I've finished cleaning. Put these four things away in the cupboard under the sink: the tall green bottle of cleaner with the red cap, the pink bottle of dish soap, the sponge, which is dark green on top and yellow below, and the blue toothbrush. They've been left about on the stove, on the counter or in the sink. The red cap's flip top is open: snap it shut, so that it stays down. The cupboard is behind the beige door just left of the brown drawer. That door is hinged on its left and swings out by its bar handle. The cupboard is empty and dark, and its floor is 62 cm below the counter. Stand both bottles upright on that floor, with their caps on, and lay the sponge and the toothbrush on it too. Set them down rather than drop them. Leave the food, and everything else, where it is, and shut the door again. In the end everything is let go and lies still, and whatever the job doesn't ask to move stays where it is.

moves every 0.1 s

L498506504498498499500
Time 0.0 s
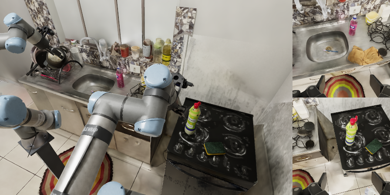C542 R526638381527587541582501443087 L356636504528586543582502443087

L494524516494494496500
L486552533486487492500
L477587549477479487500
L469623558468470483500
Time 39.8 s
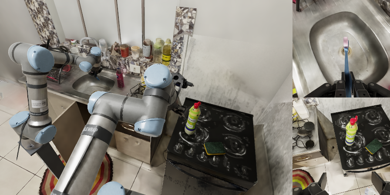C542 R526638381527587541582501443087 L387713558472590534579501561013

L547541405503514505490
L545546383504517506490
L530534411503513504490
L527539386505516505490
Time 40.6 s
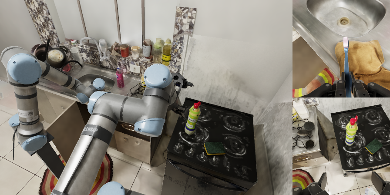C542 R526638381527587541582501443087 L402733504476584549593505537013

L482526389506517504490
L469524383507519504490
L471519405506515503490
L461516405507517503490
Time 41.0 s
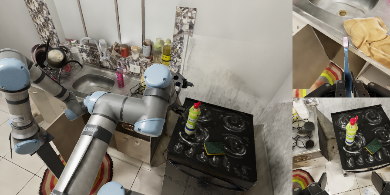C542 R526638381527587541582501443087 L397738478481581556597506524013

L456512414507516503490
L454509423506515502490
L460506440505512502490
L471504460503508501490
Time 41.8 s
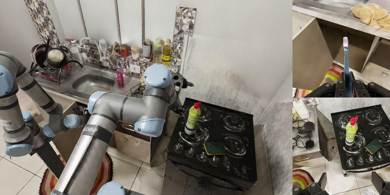C542 R526638381527587541582501443087 L385741456489576564599507509013

L498501498
L499500499
L499500499
hold
hold
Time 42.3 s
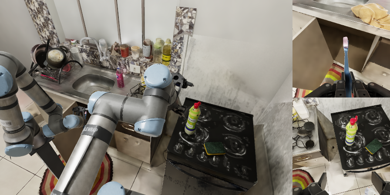C542 R526638381527587541582501443087 L384741455489576564599507509013

L502501501
L506504504
L512509509
L520516515499499499490
L528524521
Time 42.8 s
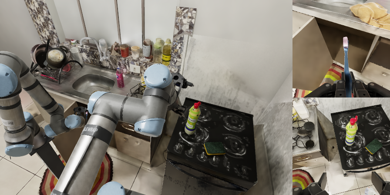C542 R526638381527587541582501443087 L386743457488576563599507509013

L534534528
L539545533498499500490
L542556539
L542569543498498500490
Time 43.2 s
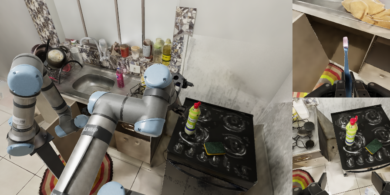C542 R526638381527587541582501443087 L395753464488577562599507510013

L539581547
L534594548498498500490
L526605548498498499490
L517616546497498499490
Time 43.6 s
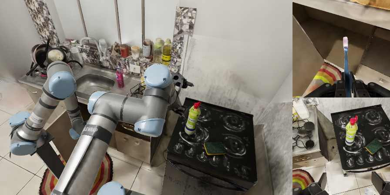C542 R526638381527587541582501443087 L404774475487578561599508511013

L506624543497498499490
L500598531
L491602526
L482606521
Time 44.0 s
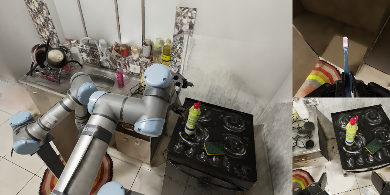C542 R526638381527587541582501443087 L405800484487580559599507512013

L472616516499499500490
L462624510
L467596505
L460595499499499499490
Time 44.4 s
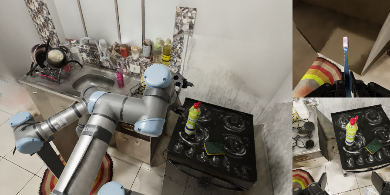C542 R526638381527587541582501443087 L398826487486580559599507513013

L455592492
L448593486499498499490
L443592480
L442585476
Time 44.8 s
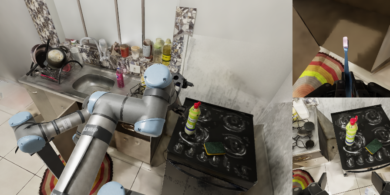C542 R526638381527587541582501443087 L386848484486580558599507514013

L445574473
L451562474
L459548477
L470534482
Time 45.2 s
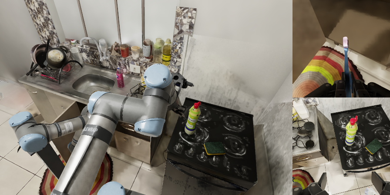C542 R526638381527587541582501443087 L375864478486581557599507515013

L480522488
L488513493
L494507497
L497504499
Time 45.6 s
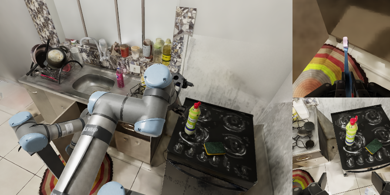C542 R526638381527587541582501443087 L371868476486581557599507515013

L499502500
hold
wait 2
L502503504
L508514514499500499490
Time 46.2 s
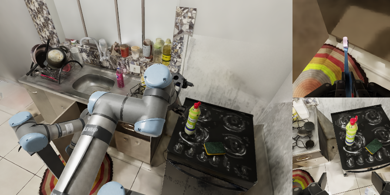C542 R526638381527587541582501443087 L371869476486581558599506515013

L516529529
L525546549498500498490
L533559571498500498490
L538567592498500497490
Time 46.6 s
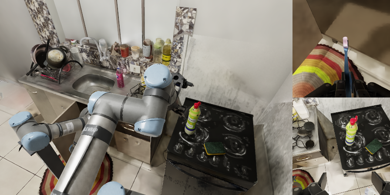C542 R526638381527587541582501443087 L376878487487581557599505515013

L540569610499500497490
L530552590
L527547599500500497490
L523540604
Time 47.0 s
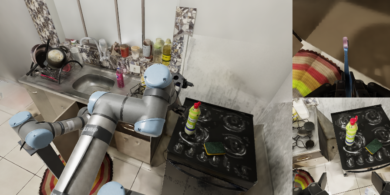C542 R526638381527587541582501443087 L385893510489582556599503515013

L519535612500501497490
L514528613
L509520601
L504512579
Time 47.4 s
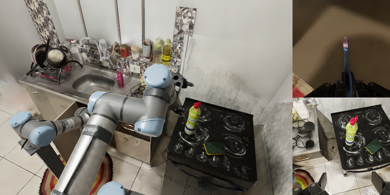C542 R526638381527587541582501443087 L389900536491582556599501514013

L502506552
L500503530
L500501515
L500501507
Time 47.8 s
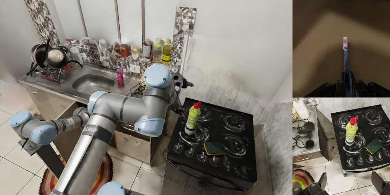C542 R526638381527587541582501443087 L389901546492582556599500514013

L500501503
hold
hold
hold
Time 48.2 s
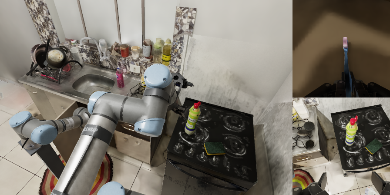C542 R526638381527587541582501443087 L389901547492582556599501514013

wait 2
L501500499499499499490
L501501500498497499490
L501502500497497499490
L502502501496496499490
L503501502496496499490
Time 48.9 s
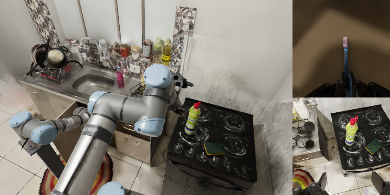C542 R526638381527587541582501443087 L389902546491584554599500516013

L503502502495496499490
L503502502495496499490
L503502502495496499490
L502502502495496499490
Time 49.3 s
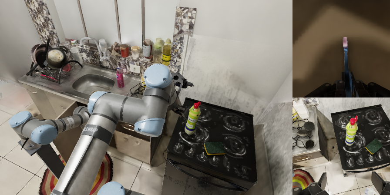C542 R526638381527587541582501443087 L389903546490586550598500520013

L502502502495496499490
L502502502496496499490
L502502502496496499490
L502502502497497499490
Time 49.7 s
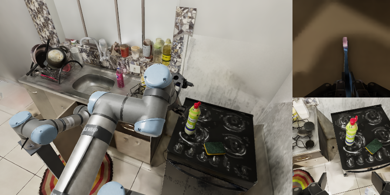C542 R526638381527587541582501443087 L390904546489588546597501523013

L502502502497497499490
L502502503497497499490
L502502503497497499490
L502502503497497499490
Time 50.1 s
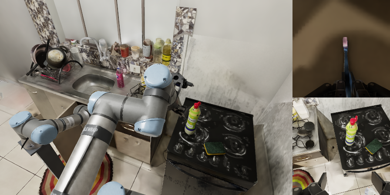C542 R526638381527587541582501443087 L390905546488590543597501525013

L502502503497497499490
L502501503498498499490
L502501504
L502501504
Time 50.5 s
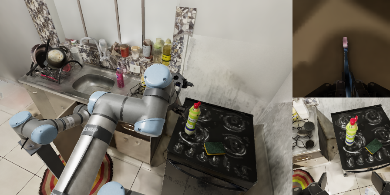C542 R526638381527587541582501443087 L390906546488591541596501527013

L501502504
L501503503
L500504501
L500504500
